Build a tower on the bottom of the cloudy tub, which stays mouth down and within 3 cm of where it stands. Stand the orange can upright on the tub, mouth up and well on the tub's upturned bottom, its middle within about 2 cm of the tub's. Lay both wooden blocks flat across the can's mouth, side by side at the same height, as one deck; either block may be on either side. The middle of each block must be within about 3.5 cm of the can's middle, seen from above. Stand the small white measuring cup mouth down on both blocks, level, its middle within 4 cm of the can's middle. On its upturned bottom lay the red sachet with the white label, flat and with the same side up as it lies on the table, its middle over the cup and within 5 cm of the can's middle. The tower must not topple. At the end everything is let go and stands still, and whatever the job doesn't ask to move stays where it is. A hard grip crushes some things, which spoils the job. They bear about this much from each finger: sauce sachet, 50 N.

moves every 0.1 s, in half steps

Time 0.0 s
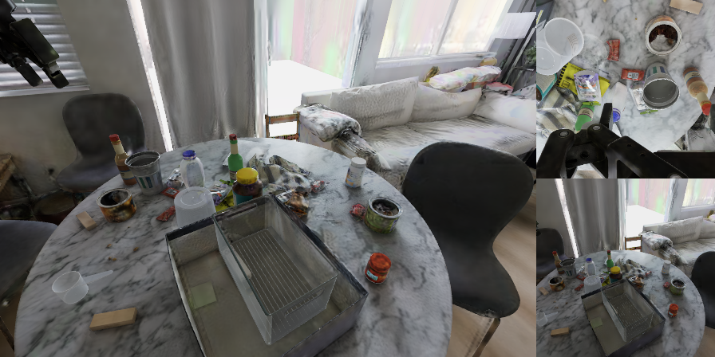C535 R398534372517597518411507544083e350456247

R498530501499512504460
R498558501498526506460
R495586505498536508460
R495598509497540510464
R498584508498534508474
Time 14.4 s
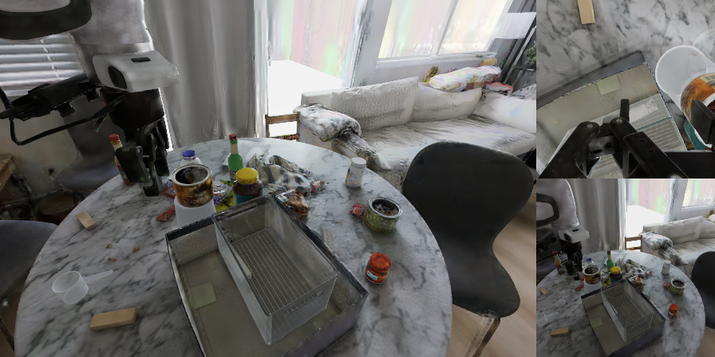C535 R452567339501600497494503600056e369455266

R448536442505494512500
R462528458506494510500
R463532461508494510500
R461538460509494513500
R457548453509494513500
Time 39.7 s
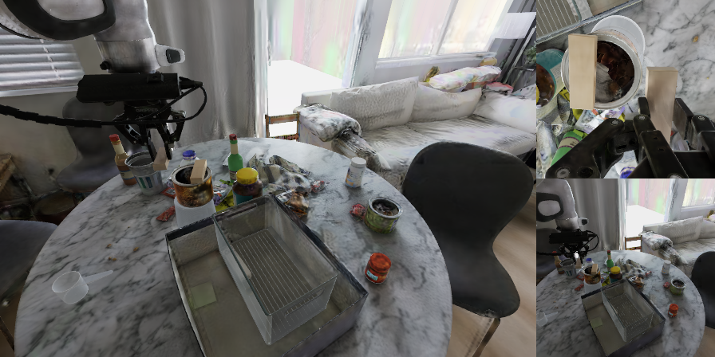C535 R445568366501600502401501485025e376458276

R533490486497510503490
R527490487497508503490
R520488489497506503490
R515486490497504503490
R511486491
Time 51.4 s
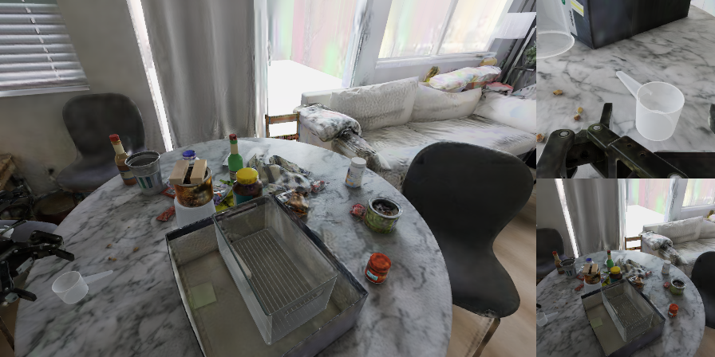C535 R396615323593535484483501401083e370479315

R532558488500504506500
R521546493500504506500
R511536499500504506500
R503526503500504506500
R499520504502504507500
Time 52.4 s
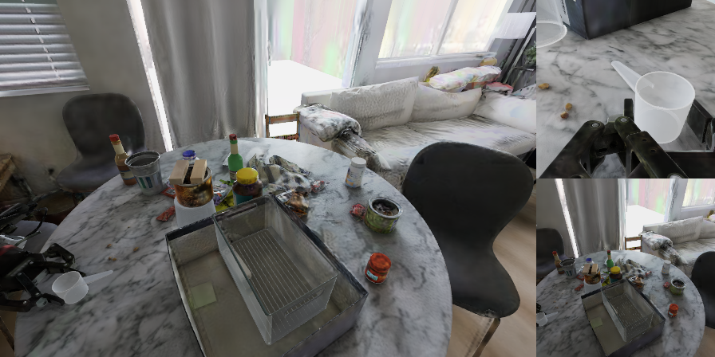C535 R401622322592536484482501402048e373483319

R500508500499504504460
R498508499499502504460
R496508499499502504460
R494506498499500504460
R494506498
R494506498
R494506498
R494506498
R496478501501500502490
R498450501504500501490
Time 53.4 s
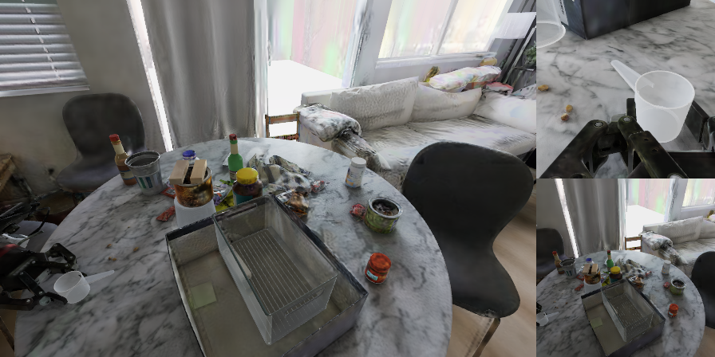C535 R401622322592536483481501402045e373483318

R505434505520502495490
R512418508534504489490
R522408504546506484490
R525406501551506479490
R527406501554506478490
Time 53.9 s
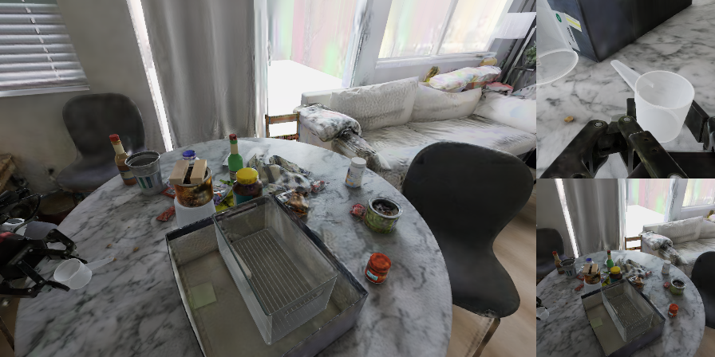C535 R403614326592536487477523405045e372476312

R526408503556506478490
R527408507556504476490
R528406510557502474490
R532406513557502472490
R532404513558502470490
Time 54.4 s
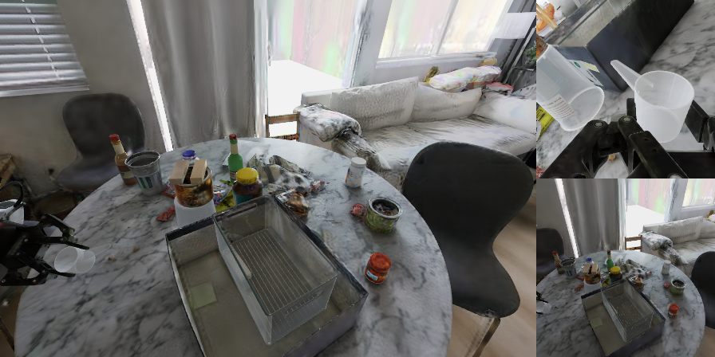C535 R407604328595531491474555420045e369470305

R533404515556502470490
R533406515556502470490
R535406516556502470490
R536408514556502470490
R536408514556502472490
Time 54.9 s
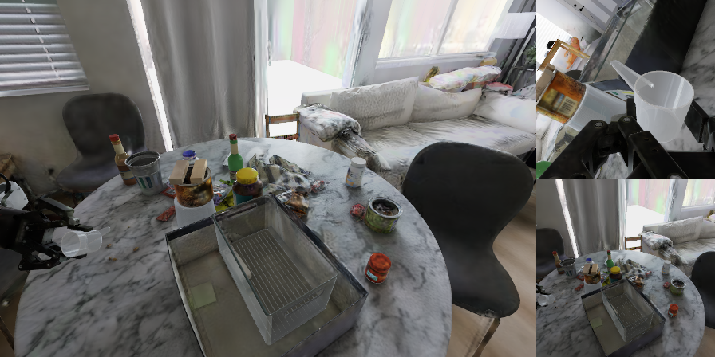C535 R413594331597522495479580444045e368467301

R533408515556502472490
R533408515556502470490
R533410515556502470490
R533412517556502472490
R534414520556504472490
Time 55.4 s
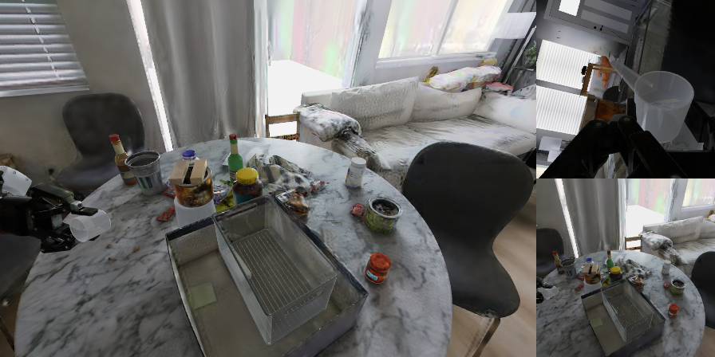C535 R419585334599512496488596475045e367465298

R533414524557504472490
R532416526557504472490
R532418526556498476490
R532420526557494481490
R535420524557490481490
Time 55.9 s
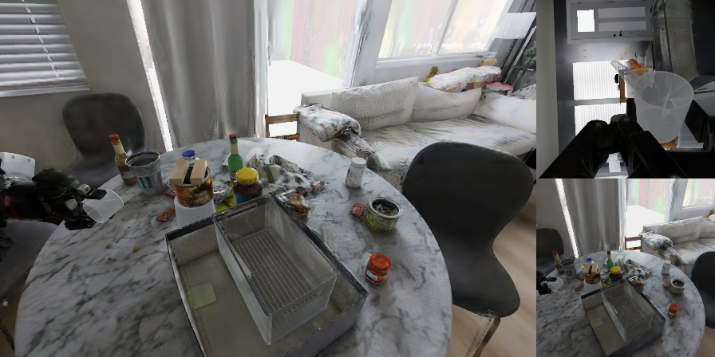C535 R426577340600504497496599510045e368464296

R535418522557490482490
R538422519557490482490
R537424516556488484490
R537428515558488485490
R537430515558488485490
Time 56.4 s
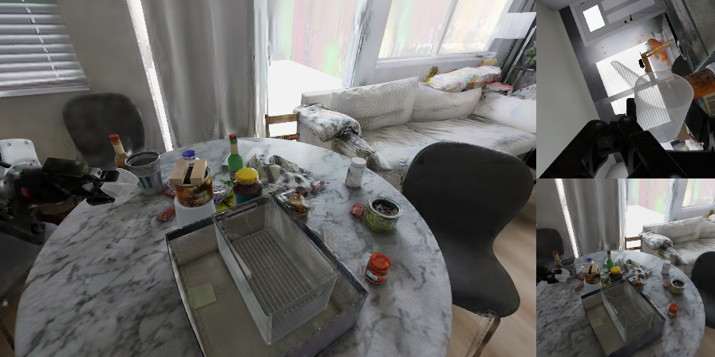C535 R432569345600498502501591540045e368463293

R537434515558488487490
R539436517556488486490
R538438519556488486490
R540440521556488486490
R541444526558488487490
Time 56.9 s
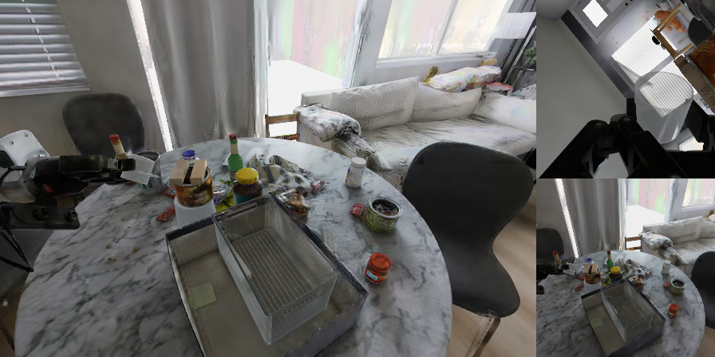C535 R441562350599492508500570572045e370462291

R540446528558490487490
R542450528558490485490
R543454531556490484490
R543464533556490484490
R545472533556490484490
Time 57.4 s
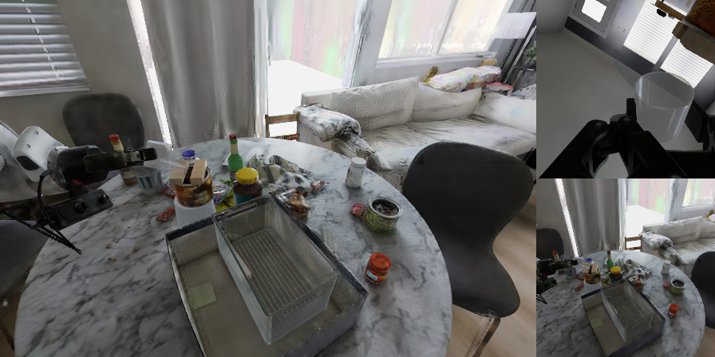C535 R450558354598486510497543590045e373463291

R529478524541494486490
R527482524537494487490
R522482525535494487490
R522480525535494487490
R516480519527496487490
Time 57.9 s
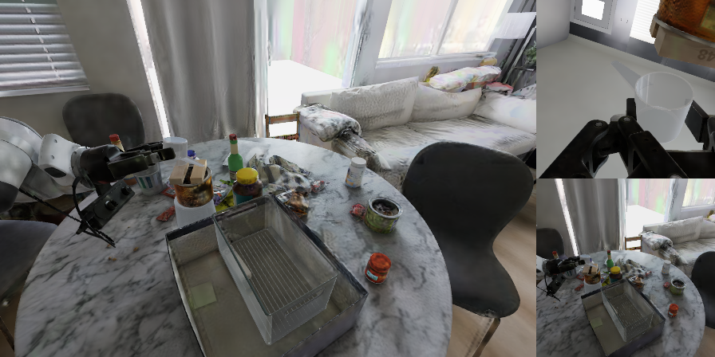C535 R456558358598481509495520598045e377466296

R512482516522496487490
R508484515522496487490
R508484515522496487490
R508484515522496487490
R510484515520496487490
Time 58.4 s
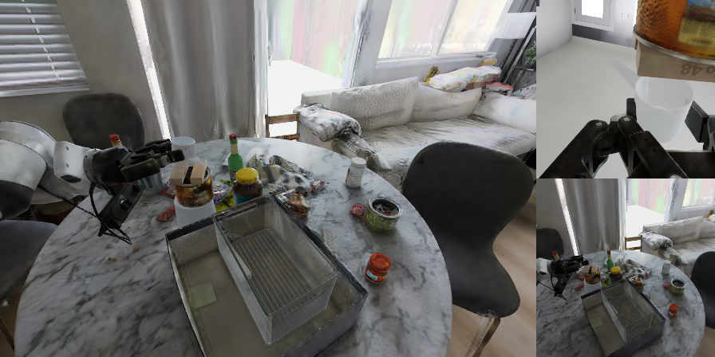C535 R460559360597478509493507600045e380469300

R508484515520496487490
R505482512515498490490
R499480510509498490490e514508508
R494476507507500489490e510504503
R492474506505500489490
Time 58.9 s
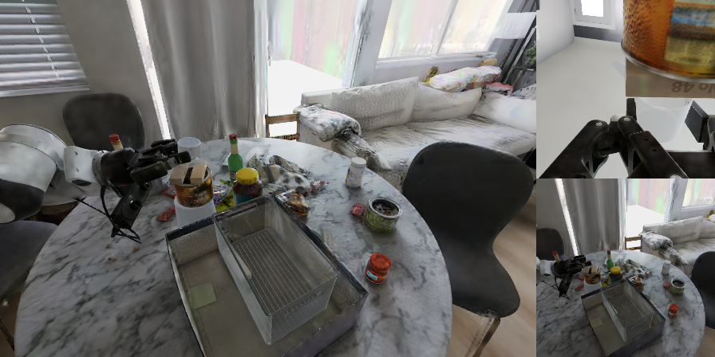C535 R462560361597476508492501600045e382470302

R488474505505500491490
R486476506503498490490
R488480507502498492490
R493488504
R498494499
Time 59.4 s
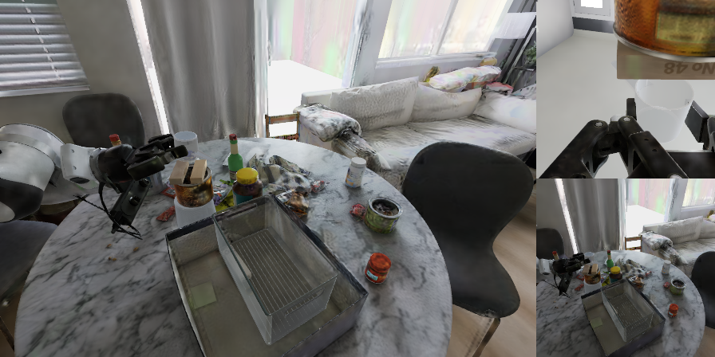C535 R461557362596472508492500600045e382471302

hold
hold
hold
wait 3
R498512499
R498526499
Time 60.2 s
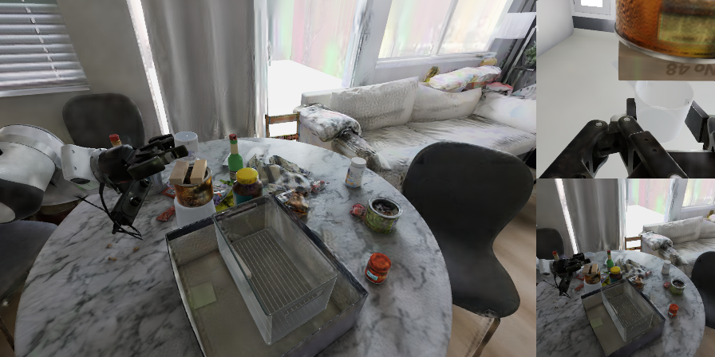C535 R461557362596472508492500600045e383471302

R498532499
R499536502
R501528504
R500520506
R502510507e519514507
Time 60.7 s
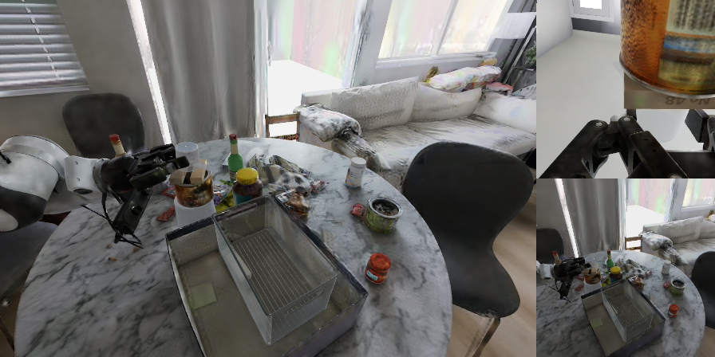C535 R460563361596472509491500600045e385474305

R500504506e516508502
R503502503
R506500502
R503500503
R503500503
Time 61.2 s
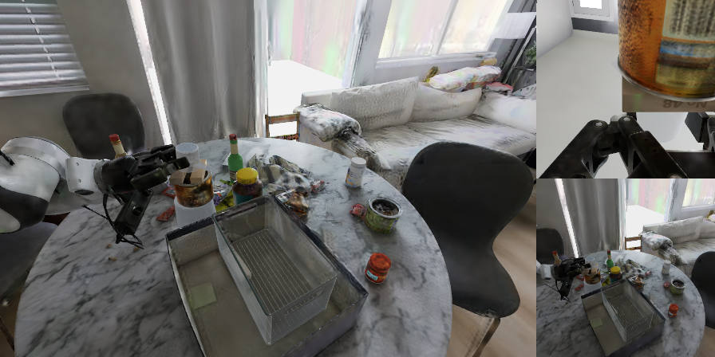C535 R461563361596472508491499600045e386475305

R501500504500502500530
R501500502500502500530
R502500501498502499530
R501500498498502499522
R501500498498502499513
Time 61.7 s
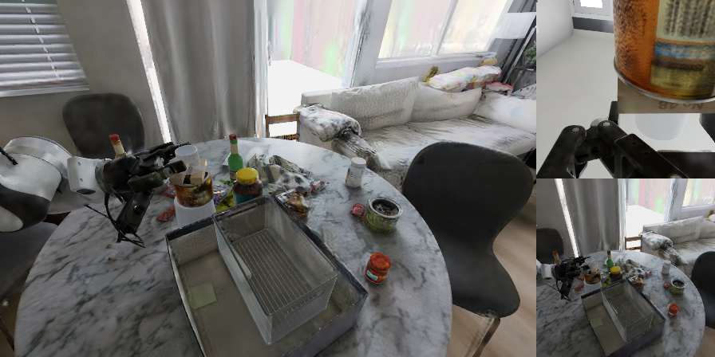C535 R461563362596472508491499600072e387475306

hold
hold
hold
hold
hold
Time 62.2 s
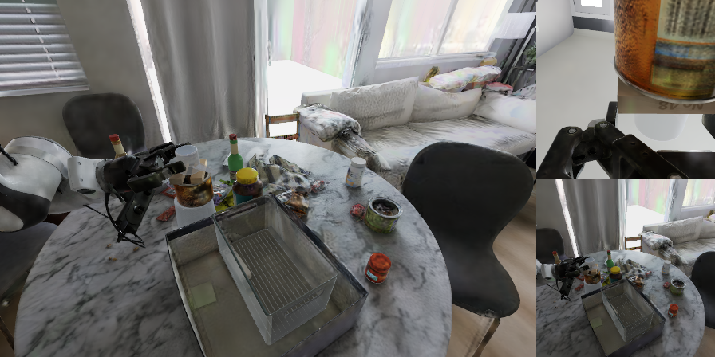C535 R461563362596472508492500600075e387475306

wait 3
R470494496
R440490494
R433488494
R417490494501498511500
R411492490501500519500
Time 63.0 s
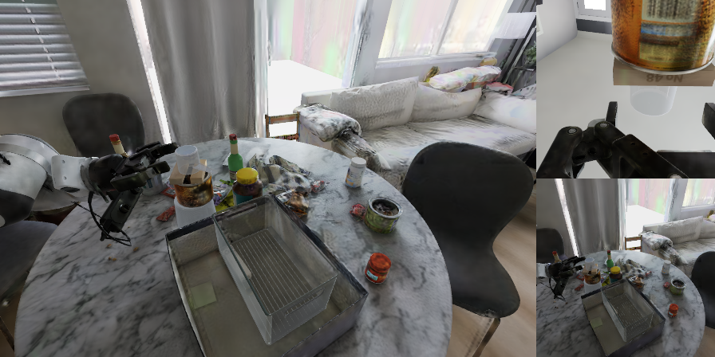C535 R451563362596474506494499600075e384474306

R433488488502500517500e466462464
R444496493505500528500
R457512497506502539500
R463524498507506550500
R463526504508506554500
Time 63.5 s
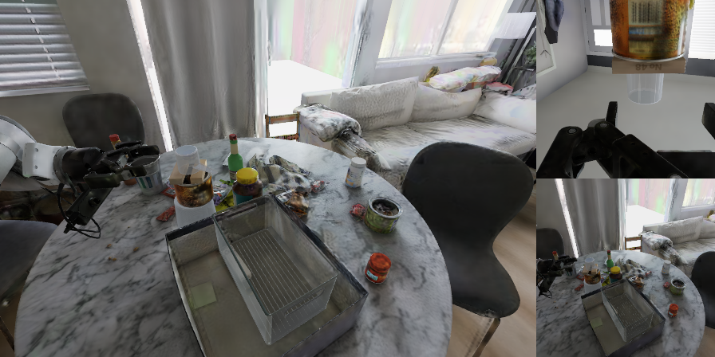C535 R440567363600494502498495600075e379469301

R464528511509506557500
R467532516509506557500
R472534519509508557500
R474538520510508555500
R477540523510508555500
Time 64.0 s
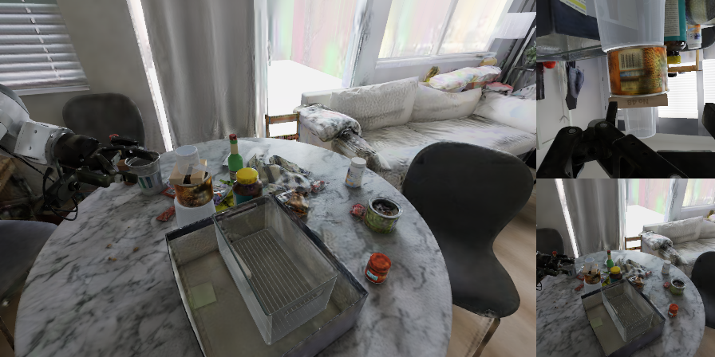C535 R434575366595530497506490599075e376464293

R477544525510508555500
R478544527509508557473
R477544529511508557473
R481542532512508555477
R481542532512508555487
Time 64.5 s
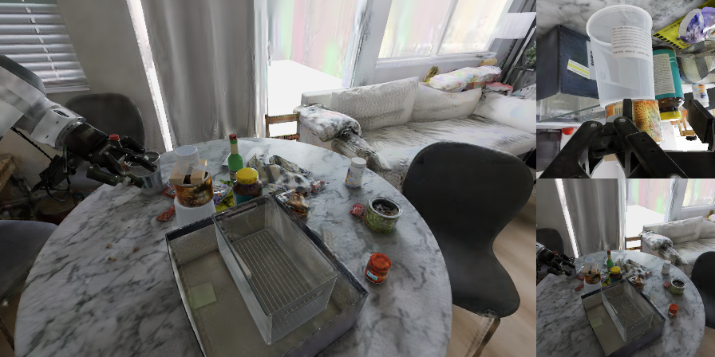C535 R430585372579561493517489598050e377463290

R483544533510506555500
R484546535510506555500
R486550536510508555500
R487554540511508557500
R486558542511508557500
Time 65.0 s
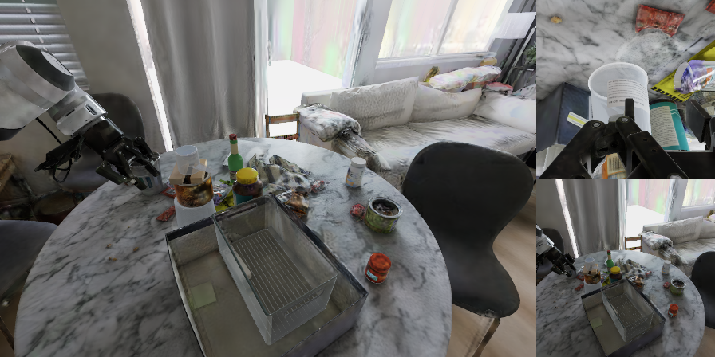C535 R427593377552585494526491596048e383464289

R488558544511508557500
R489558547511510557500
R489556549511510557500
R488556553512508555500
R489556555512508555500
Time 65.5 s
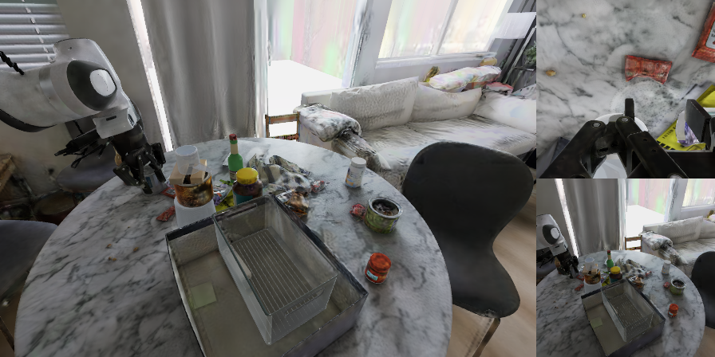C535 R425602384519598496535497594048e395470292

R491562564511506544500
R492568575507506533500
R492566575506504522500e556572553
R490560572504504516500e539566554
R497548563502502509500
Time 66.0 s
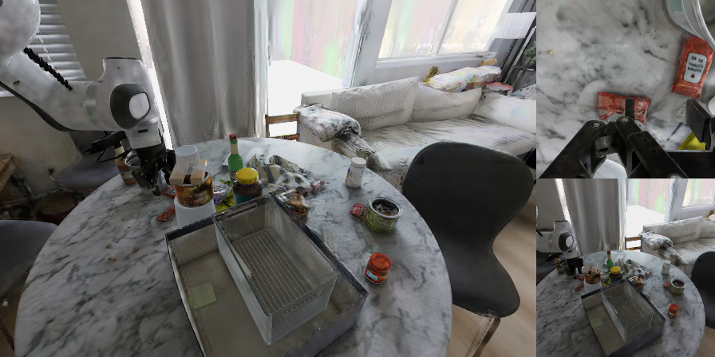C535 R424612394501600500537499593048e406481298

R501536556
R506528545
R507524535
R510520525
R509518519
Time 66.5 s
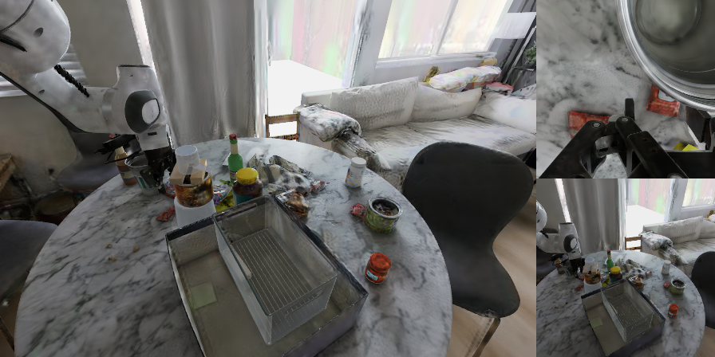C535 R424617402499600502538499593048e409487303

R510518517
R510518515
R510518515
R509514511
R509512507495500495500
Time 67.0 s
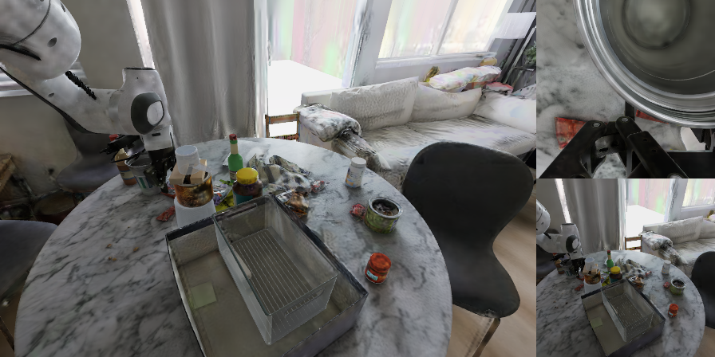C535 R424618405498600502538499592048e409490305

R508508500495500495500
R507506498495500495500
R507506496495500495500
R507506496495500495500
R507504498
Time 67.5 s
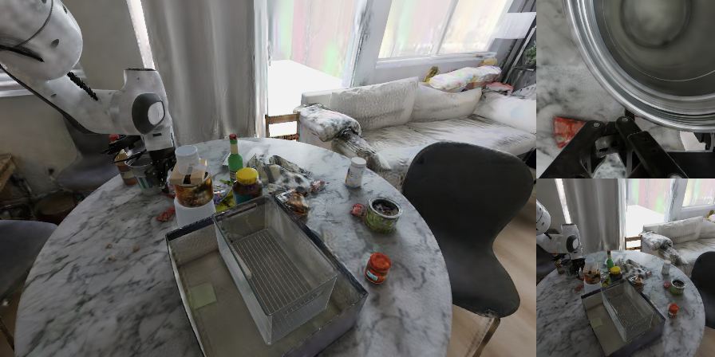C535 R425619405499600500538500593048e409491306

R504502499
hold
hold
hold
hold
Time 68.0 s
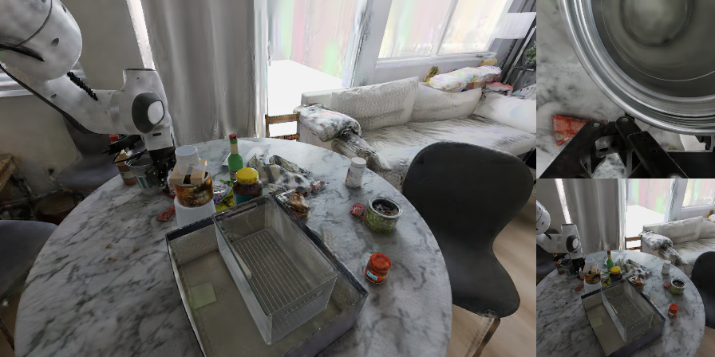C535 R425619405501600500537500593048e408491307

hold
R501512498
R501522498
R498526499
R498528501
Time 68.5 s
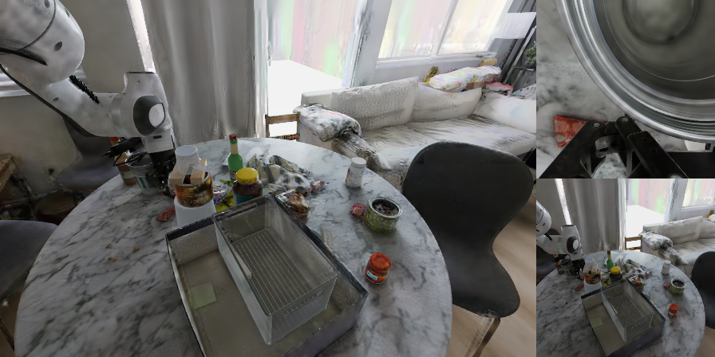C535 R425622404501600498538501592048e409492307

R496526505
R497520510
R497516512
R499514512506500502500
R497514512506500502500
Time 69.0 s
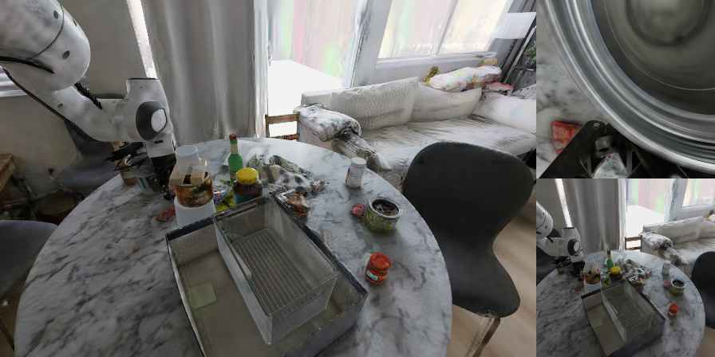C535 R425625404501600497538502592048e409493308

R497514512506500502500
R497514512506500500500
R497514512506500500500
R497510512506498500500
R497506512506498502500
